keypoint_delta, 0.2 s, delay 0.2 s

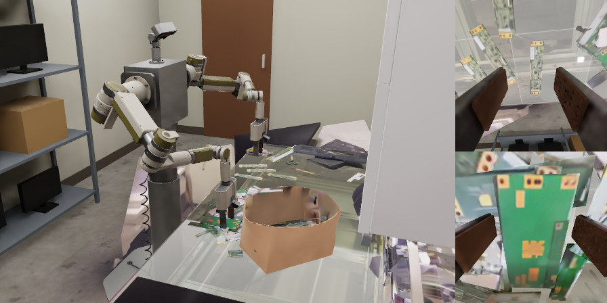R -1 884 1577, 3 100 -1, -35 0 -94, 83. L 159 761 2080, -2 100 1, -42 0 -91, 50. Camera 906, 0 34 94, 100 0 0

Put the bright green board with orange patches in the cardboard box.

R500503499492500478508500523 L500500500498500496502500504
